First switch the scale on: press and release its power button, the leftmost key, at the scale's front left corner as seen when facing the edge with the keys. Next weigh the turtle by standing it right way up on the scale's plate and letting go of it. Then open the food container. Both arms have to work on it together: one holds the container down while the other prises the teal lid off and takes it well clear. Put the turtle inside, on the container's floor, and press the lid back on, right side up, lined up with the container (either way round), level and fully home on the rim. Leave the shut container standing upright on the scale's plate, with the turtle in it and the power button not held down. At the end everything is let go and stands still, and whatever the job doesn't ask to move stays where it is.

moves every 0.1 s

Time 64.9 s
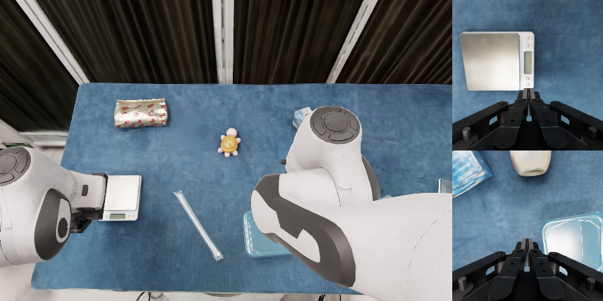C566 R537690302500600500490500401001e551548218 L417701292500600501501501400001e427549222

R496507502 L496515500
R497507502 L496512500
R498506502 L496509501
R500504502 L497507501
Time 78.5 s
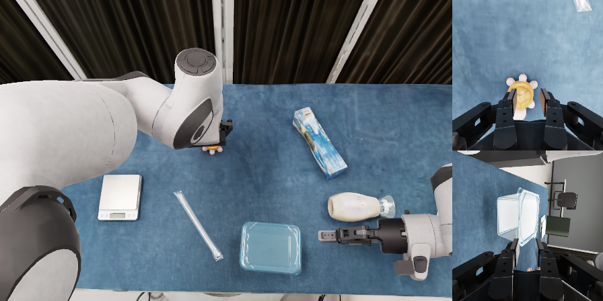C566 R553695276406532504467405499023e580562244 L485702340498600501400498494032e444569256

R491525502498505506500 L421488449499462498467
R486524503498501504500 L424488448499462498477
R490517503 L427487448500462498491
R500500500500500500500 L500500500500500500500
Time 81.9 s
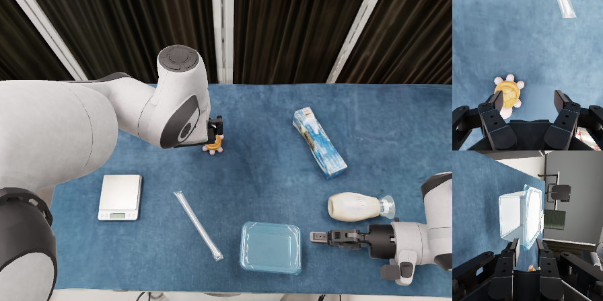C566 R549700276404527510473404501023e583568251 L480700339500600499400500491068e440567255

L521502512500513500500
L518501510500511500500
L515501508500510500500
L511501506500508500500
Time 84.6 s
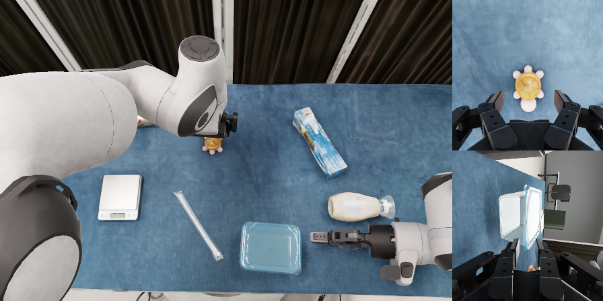C566 R549700276404527510473404502023e583568250 L488701344500600499400500509068e443571259

L501519499500498500500
L501527499
L502531501
L503530503
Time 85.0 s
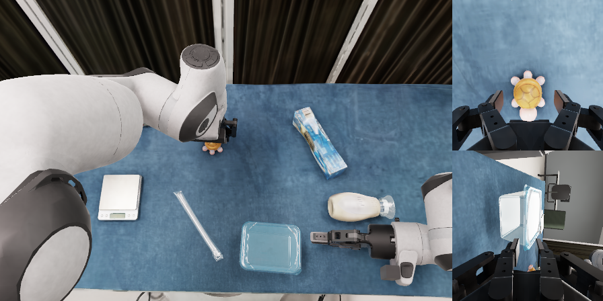C566 R549700276404527510473404502023e583568250 L488707343500600497400500509068e444574261

L502527504
L502517505503498500500
L502509505503498500500
L501502505503499501460
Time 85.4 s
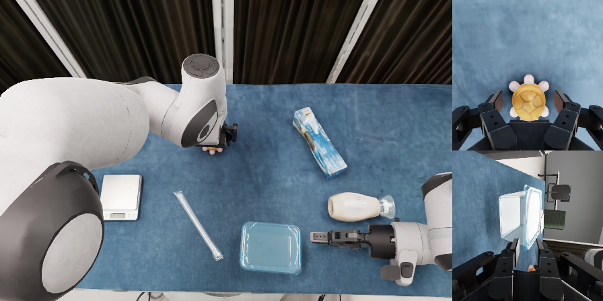C566 R549700276404527510473404502023e583568250 L489713343501600497400501509068e445577264

L501499505503499501460
L501498504503499501460
L500499503502499501460
L499502501502499501460
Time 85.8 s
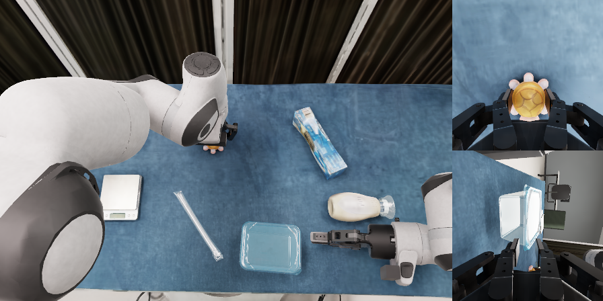C566 R549700276404527510473404502023e583568251 L489712344500600498400501508042e445577264

L499502500501499501460
L499501500501499500460
hold
hold
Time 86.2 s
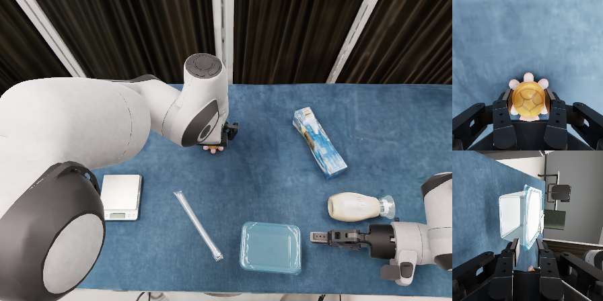C566 R549700276404527510473404501023e583568251 L489712344500600499400500507042e445577264

L499501499
L499501498
L499501498
L499501498
L499501498
L499501498
L499488498
L498475498
L489465493500495500490
L479455488500490500490
L461459475499481500490
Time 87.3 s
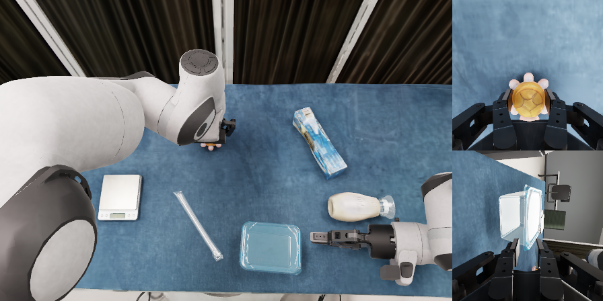C566 R549700276404527510473404501023e583568251 L486708345500600501400500502042e443574261

L447466464498473500490
L437474456497468499490
L434480453498466499490
L435482452499465498490
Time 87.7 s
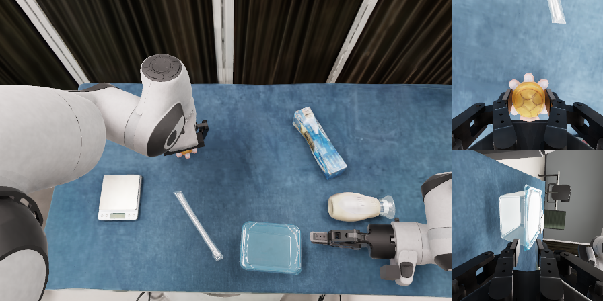C566 R549700276404527510473404501023e583568251 L468703335499600500404499471042e438565252

L438483452500465498490
L440482452500464498490
L441481452500464498490
L443481453501465499490
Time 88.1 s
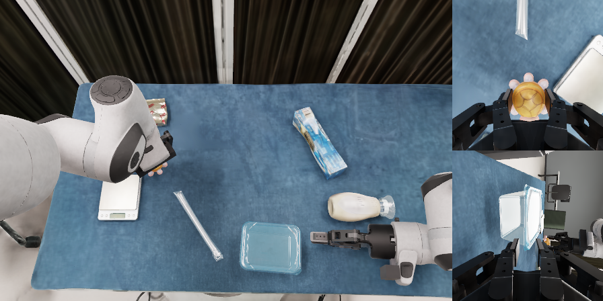C566 R549700276404527510473404501023e583568251 L448702323499600499421498439042e433558243

L445481453501466499490
L452483457501469498490
L459484461501471498490
L471494471501478498490
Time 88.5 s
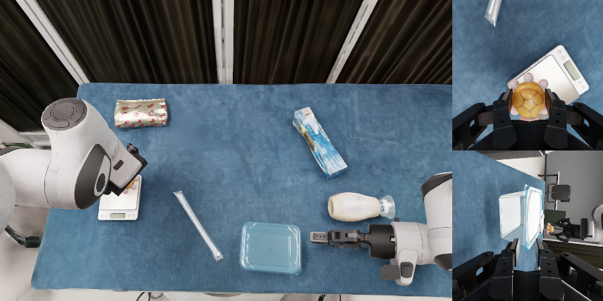C566 R549700276404527510473404501023e583568251 L433700311498600499443498418042e430553234

L481503479501484498490
L492510488501490498490
L498515494500494498490
L501511499500497498490
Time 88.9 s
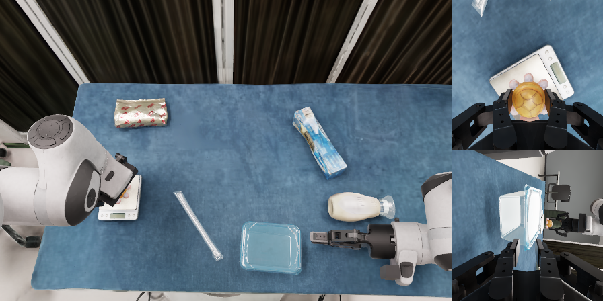C566 R549700276404527510473404501023e583568251 L429702307499600500450499413042e429552232

L502508502
L501504503
L501500503
L501499504
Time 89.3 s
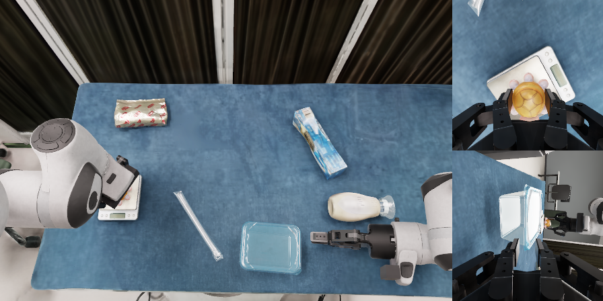C566 R549700276404527510473404501023e583568251 L429705306499600500451500413042e429553234

L501498504
L501498504
L501498504
L501499503
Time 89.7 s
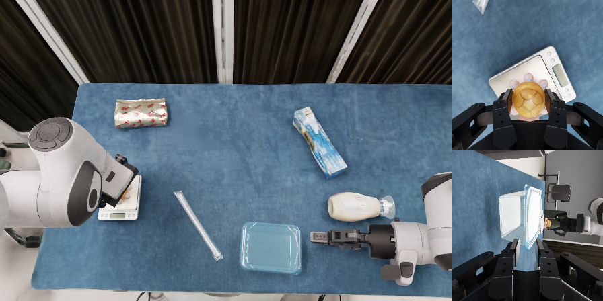C566 R549700276404527510473404501023e583568251 L429704307500600500453500412042e429553234

hold
hold
hold
hold
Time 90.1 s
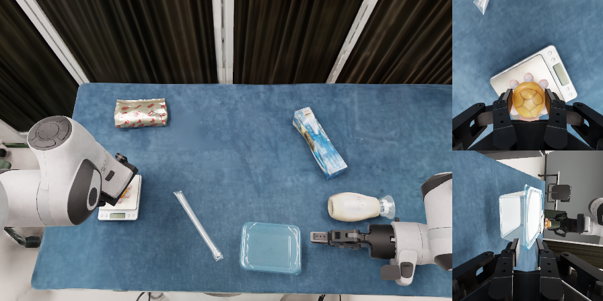C566 R549700276404527510473404501023e583568251 L429704307500600500452500412042e429553235

hold
hold
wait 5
L502504499
L504508498
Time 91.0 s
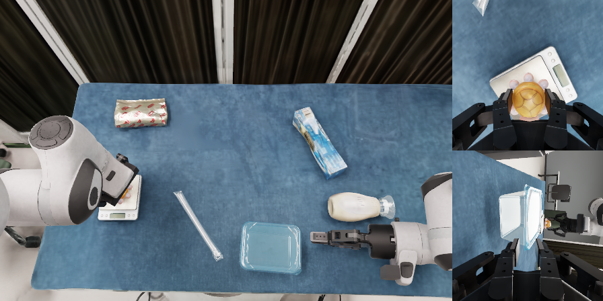C566 R549700276404527510473404501023e583568251 L429704307500600500452500412042e429554235

R494503500 L504510498
R488507500499499499500 L504512499
R484508500 L502509501
R481508500 L502506502
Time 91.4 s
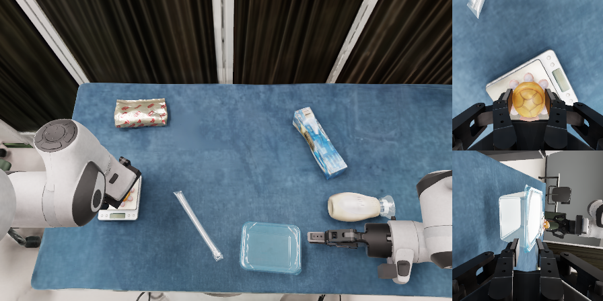C566 R547701276404527508473404501023e582568251 L430707306500600498451499413042e429554237

R481506500 L501503503501499500521
R481505501 L501500503502499500521
R485504501 L501500503502499500521
R489504501 L501500502502499500516
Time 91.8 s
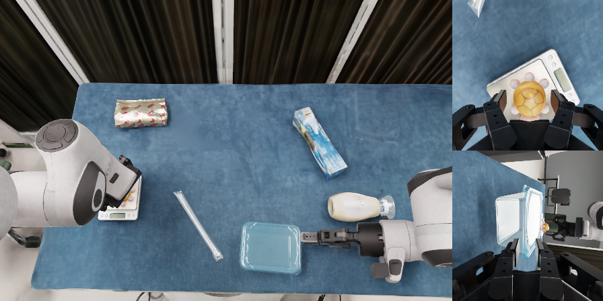C566 R543701276404527507473404501023e582569252 L430708306501600499451499413061e429555238

R493503501 L501487501
R495503501 L501474500
R495503501499502499477 L512465497498498496522
R495503501499502499477 L522458493495496492522
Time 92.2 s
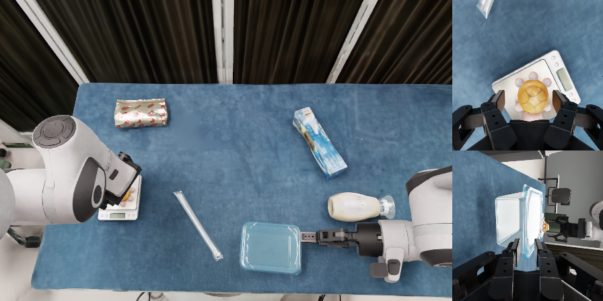C566 R543702277404527507473404502014e581569252 L432704307503600498454500411070e430554236

R495502500500502499479 L542468488490495485521
R496502499500501499493 L557481484487494480509
R499502499 L566494482485494477500
R500502499 L569503483484493476500
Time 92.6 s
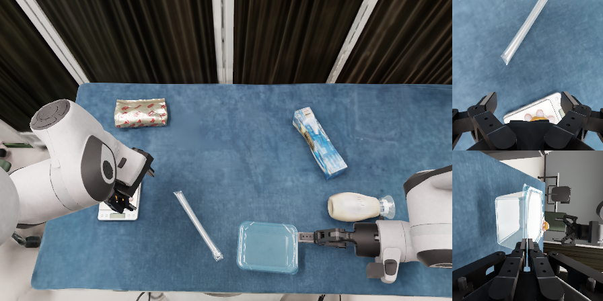C566 R542702277404527508473404503002e581568252 L450698303524596487461498408085e432552232

R501494499501500503500 L570508486484493475500
R501485499501500507498 L570512490484493475500
R501477499501501511498 L569513492484493476500
R501470500502501514498 L569513494484493476500
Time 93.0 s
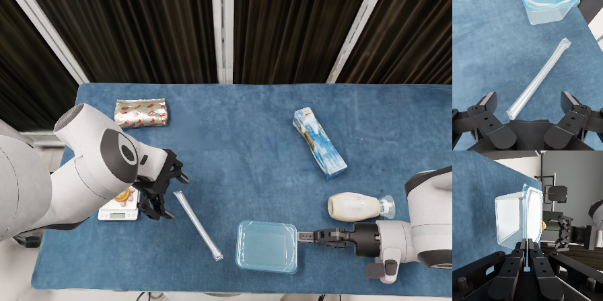C566 R541700277403524509476403503002e581568252 L470700299546586478467493406085e433555238

R498476509502508512498 L562512496485494478500
R495484517502516508498 L556510497487495479500
R491491524502522506498 L543515498491496484500
R487493524502524505498 L534520497494498489500
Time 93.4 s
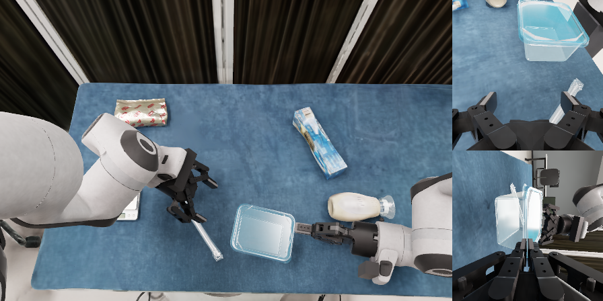C566 R540697282404517521483402505002e581568252 L489704297564571471472486405085e433562249

R488494519503520503498 L522522496497499494500
R490495514503516502498 L515521496499500497500
R496493509503510501498 L508514499
R500492506503506501498 L503507501
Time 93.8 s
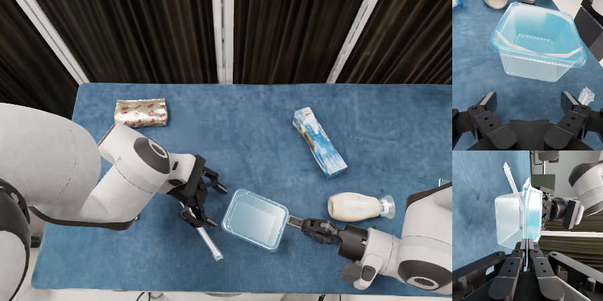C566 R535698286409516538486401509002e581569252 L495710295568566469473484405085e434567256

R502491505503503501498 L500502502
R503490505504502501498 L498499503
R502490504504501501498 L498499502
R502490504504501501498 L498500501
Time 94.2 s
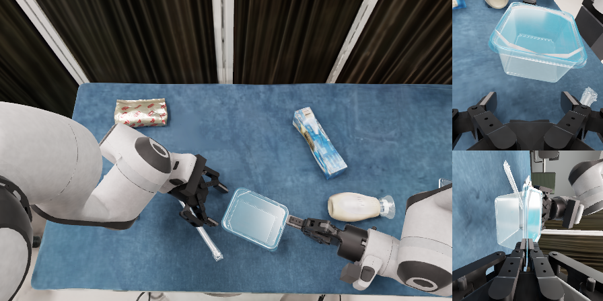C566 R536698286409516539486401508002e581568252 L495710296568567469472485405085e434568257

R502490504503501501498
R502491503
R500493501
R499495499
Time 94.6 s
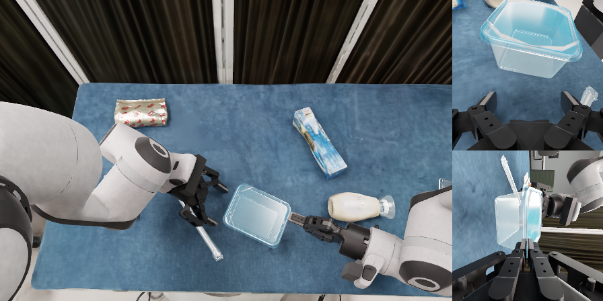C566 R537696288410515541486401506002e582568251 L495711296568567470472485405085e434568257

R498497498
R498499498
R499500498
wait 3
L505498497500502500500
L511497495
L516498493
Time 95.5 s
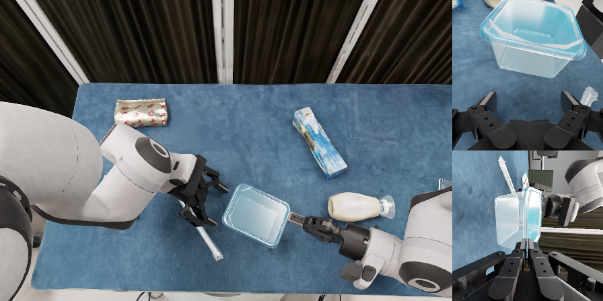C566 R536695287410514541487401506002e581567250 L496710295568567469471485405085e434568257

L520498491500503500500
L521499491
L520500492
L515501495
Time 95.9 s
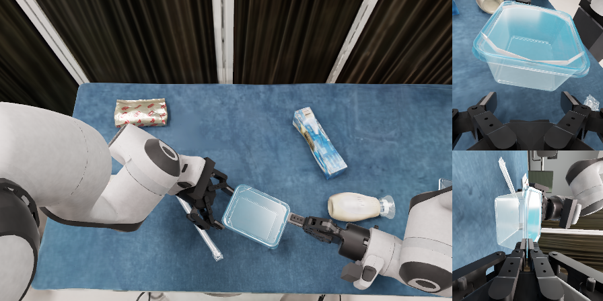C566 R536695287410514541487401506002e581567250 L500710293567567468469486406085e435568256

L510501497
L506501498
L505501499
L505501500
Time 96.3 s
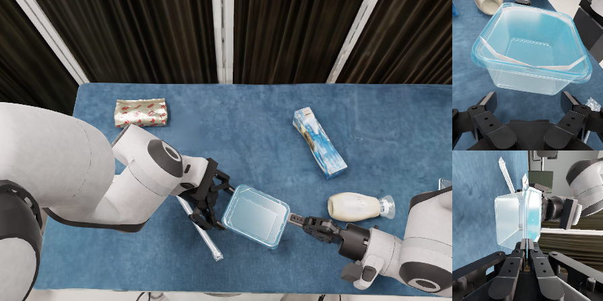C566 R536695287410514540487401506002e581567250 L501710293567567468469486406085e436567256

L506501502
L506501503
L506502505
L506501507501501499500
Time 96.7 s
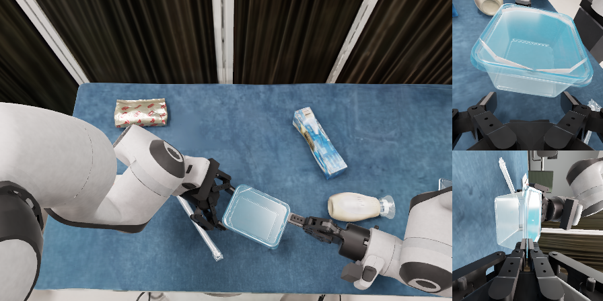C566 R536695287410514541487401506002e581567250 L502710293567567468469486406085e436567256

L507500508503502498500
L507500508504504497500
L507500507506506496500
L507500506507507496500
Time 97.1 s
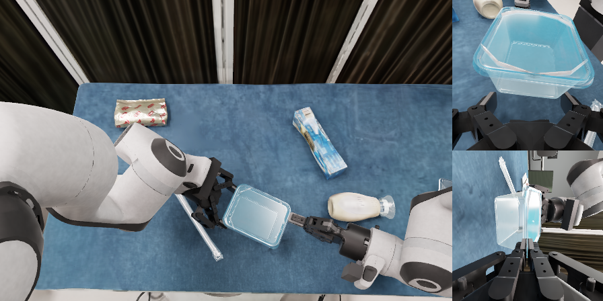C566 R536695287410514541487401506002e582567250 L503709294567567468466490407085e437567256

L507499506507508496500
L506499505507508496500
R498501499 L505499505507508496500
R498501499 L504499505505506497500
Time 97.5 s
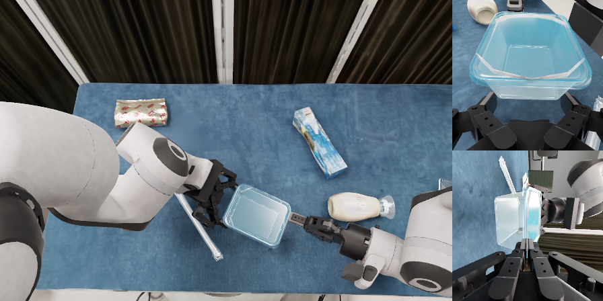C566 R536695287410514541487401506002e582567250 L504709294567567468460497409085e437567256

R498501499 L503500505504504498500
R498501499 L502500504502502499487
L502500503501502499487
L502500503501501499488
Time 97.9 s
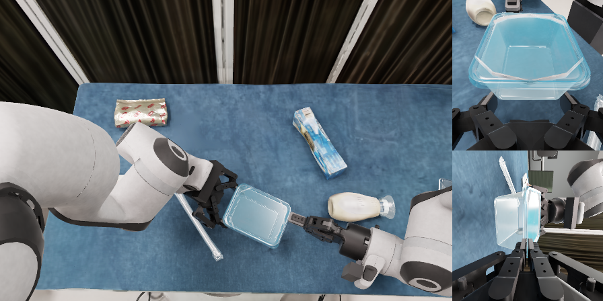C566 R536695287410514541487401506002e581567250 L504709294567567468458499409082e437567256

L502500503501501499490
L502500503501501499490
L502500503500501499490
L502500503
L502500503
L502499503
L502499503
L502499503
L502499503
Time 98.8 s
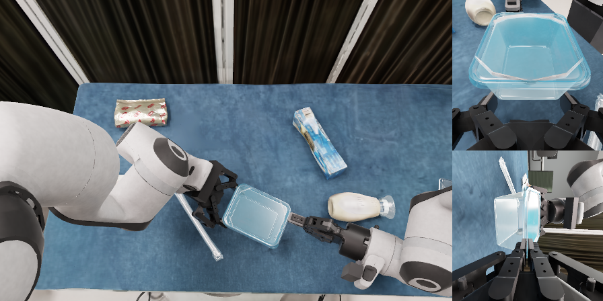C566 R536695287410514541487401506002e582567250 L504709294567567468458499409082e437568257

L502499502
L502499502
L501499501
L501498501
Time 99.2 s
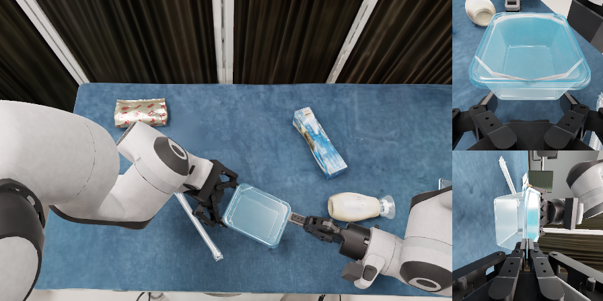C566 R536695287410514541487401506002e582568251 L505709295567567468457500410082e436568257

L501498501
L501498501
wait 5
R499506499 L501503500
R500511499499500498498 L501507500
R500516499 L501510500
R501520499499500497498 L501513501
R501523499499500496498 L501513502
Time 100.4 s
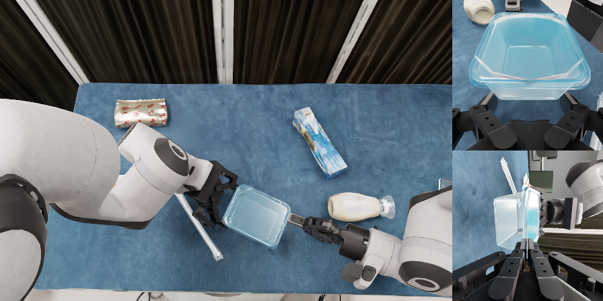C566 R536697287410515540487401507002e582569252 L505711294567566467457498410082e436569259

R501525499499500495498 L501512502
R501519499502500494498 L501508503
R501512499504500493498 L501505503
R502507499507500492498 L501501504
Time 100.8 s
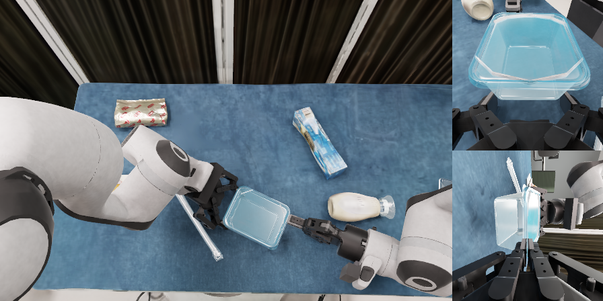C566 R536699287410515540486401507002e583571254 L505714294567566467457498410082e436571260

R502503499508500491498 L500500503
R502499498509500492498 L500500503
R502496498509500492498
R503489497509500494498
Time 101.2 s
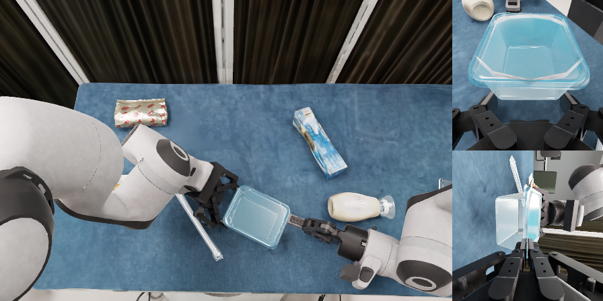C566 R537699287410515541484401503002e583571254 L505714295568566467457499410082e436571261

R503482497508500497498
R510471494504500501498
R516461491502500505498
R530465486500501504498 L500501498
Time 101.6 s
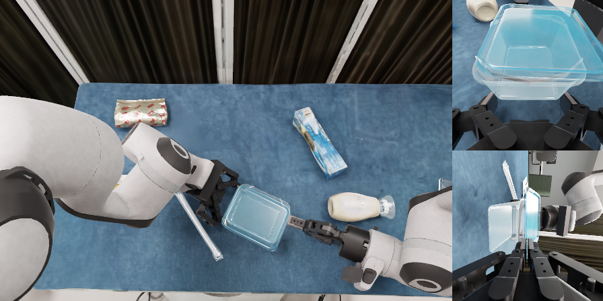C566 R536695285408511538488401501002e583569252 L506713296568566468458500409082e436571261

R546473486499503501498 L498502495
R554481489500505498498 L496504493
R559485488500506497498 L494504493
R560487488500506496498 L494504494
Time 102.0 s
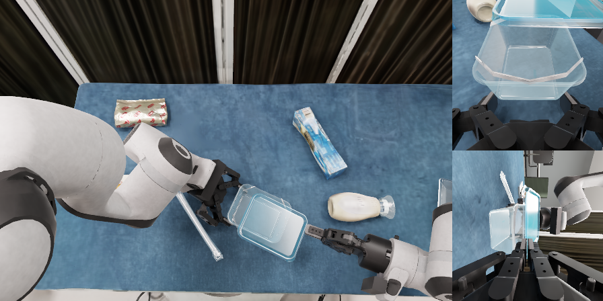C566 R546692279408512538489401504002e586567247 L506713296568566468458499409082e437571261

R557489489500505496498 L494503495
R558489489500505496498 L496501497502501503514
R558489488500504497498 L497499499503501505500
R556489488501504497498 L498497500504501506500
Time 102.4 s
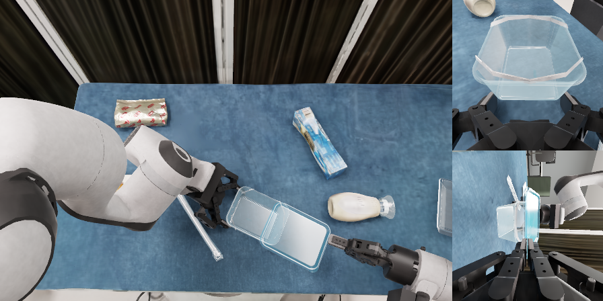C566 R559691273409514538487401506002e590566243 L505715295566568469458499409084e437571260

R557490487501504497498 L500495499504501508500
R558491485500504497498 L499493498505501510500
R552493486500504497498 L499492498506501513500
R545494488500504497498 L498492497507501516500
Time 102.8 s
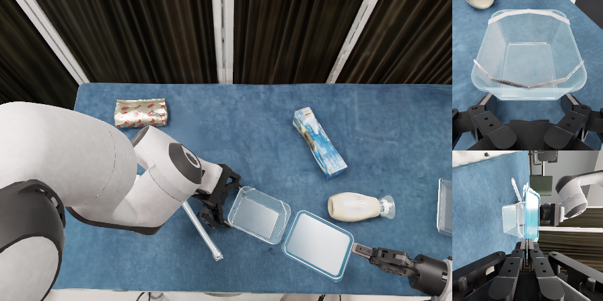C566 R569690269409516539486401508002e593566240 L506715296562574472459500409085e440570259

R533495493501503498498 L497492497508502518500
R524495497501503498498 L496493497509502520500
R518496500502502499498 L495493497509502520500
R516496500 L495494497509502520500
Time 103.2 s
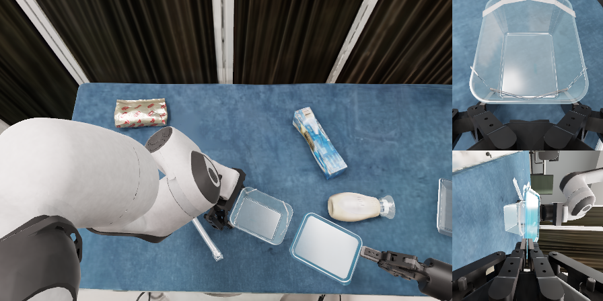C566 R573690267410517540485401508002e594566238 L506715295545587479459499409085e447566253

R516497500502502499498 L494494497508502517500
R516497500501502498498 L494494498507502515500
R515497500501502499498 L486491503505502510500
R512497500 L478488507503501506500
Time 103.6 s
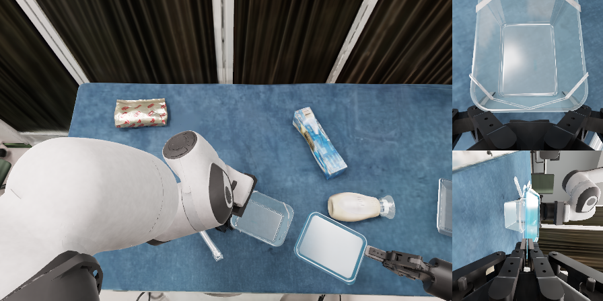C566 R576689267410517541485401508002e594566238 L506715295533593484458499409085e451564248

R507498500 L474475510501501503500
R502499500 L473462510
L480464505
R497500500 L477459503500501502483
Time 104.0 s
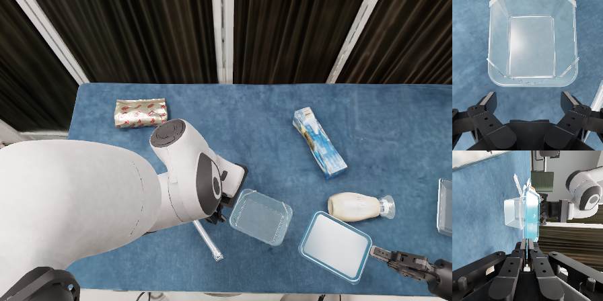C566 R578689267411517542485401507002e595566237 L500708299532594485459500409085e449561244

R497500500 L473459501501502503483
R497501500 L470461500500502504483
R497501500 L460469501501502505500
R497501500 L453477502502502506500
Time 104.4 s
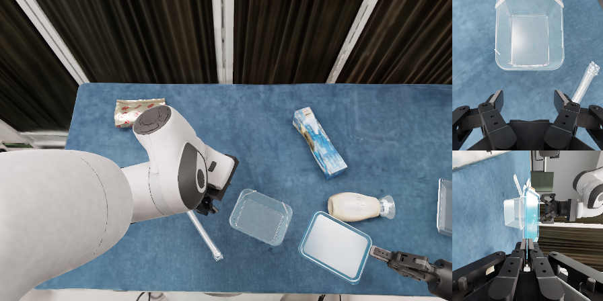C566 R578689267411517542485401507002e595566237 L493699301530594487458501409068e445556236

R497501500 L446484502502502507500
R497501500 L457490499501501506500
R498501500 L457490499501502506500
L456490500501502507500
